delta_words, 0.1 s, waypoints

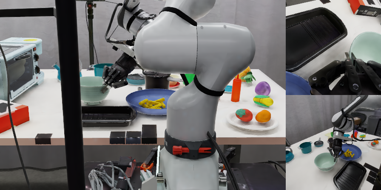R -154 401 1305, -66 65 -38, -69 -32 65, 7. Camera 480, 0 31 95, 100 0 0

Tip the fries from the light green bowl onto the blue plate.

R right 2 down 7 away 7 cw 2 close 7
